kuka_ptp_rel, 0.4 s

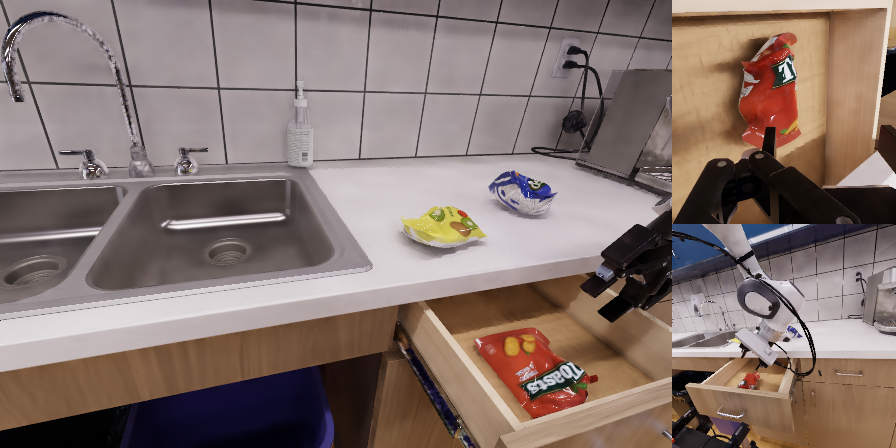R joints -16 17 -4 -140 53 126 -67, 411 -15 181, 1 67 -74, -1 74 67, 76. Camera 150 440 469, 86 -23 -45, -23 -97 5

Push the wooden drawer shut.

PTP_REL {A1 0.58, A2 0.01, A3 -0.69, A4 0.22, A5 -0.17, A6 -0.52, A7 -0.20}
GRIP(76.1)
